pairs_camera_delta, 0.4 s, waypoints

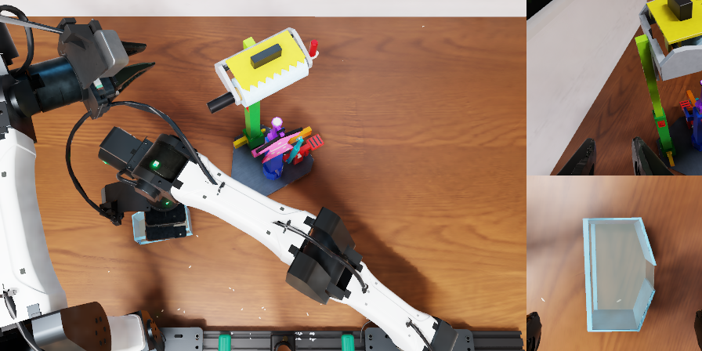R -192 66 820, -27 38 89, -18 -92 34, 91. L -165 -158 600, 78 -40 48, 43 90 5, 22. Camera 909, 0 -33 -94

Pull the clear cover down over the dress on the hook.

R: position x=+2 y=-2 z=+5 rotation rx=+1.0 ry=+0.8 rz=-0.7 grip=-1 | L: position x=+0 y=+0 z=+0 grip=-1
